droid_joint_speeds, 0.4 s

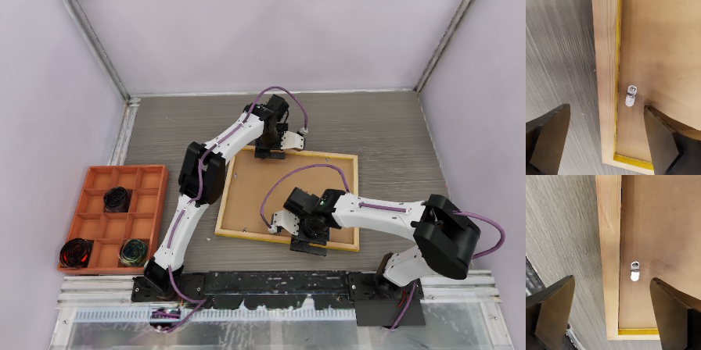R joints 56 84 46 -44 -3 -26, 128 -120 35, 3 15 -99, 99 -13 0, 68. L joints -34 143 127 -57 1 64, 465 26 34, 23 -19 -95, -96 12 -26, 69. Camera -172 15 954, 50 2 -87, -1 -100 -2

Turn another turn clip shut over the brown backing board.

[0.00, 0.00, -0.02, 0.01, 0.01, 0.00, 0.22, 0.00, 0.00, 0.00, 0.00, 0.00, 0.00, 0.22]
